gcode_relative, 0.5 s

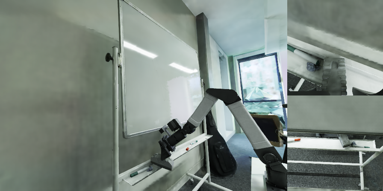R 476 60 80, 76 21 -62, 32 -94 7, 74. Camera 39 686 392, 69 -72 10, -72 -70 -3

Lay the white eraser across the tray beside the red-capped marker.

G91 G1 X8.3 Y2.0 Z-12.9 A0.3 B-0.3 C0.1 S74.0
